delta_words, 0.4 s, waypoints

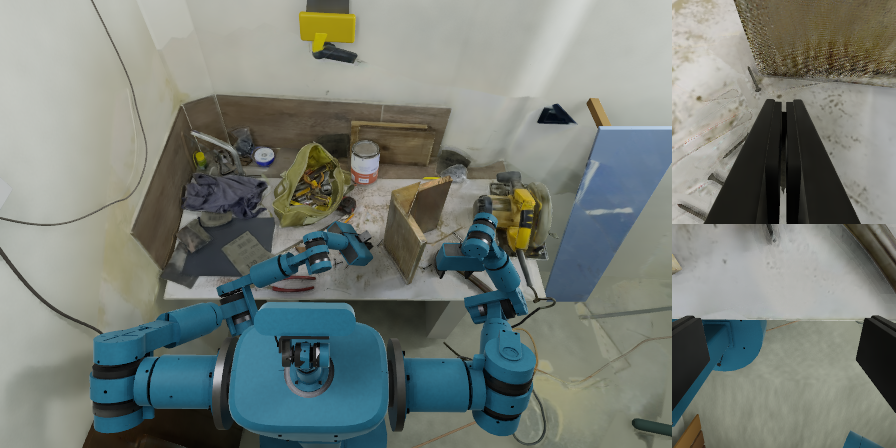R 370 1163 540, -2 100 -1, 100 2 0, 72. L 109 1183 648, 56 76 33, 50 1 -87, 2. Camera 1294, 0 85 53, 100 0 0

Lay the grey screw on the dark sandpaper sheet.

R right 0 L left 95 down 37 away 13 tipnear 4 cw 2 tipleft 7 close 2
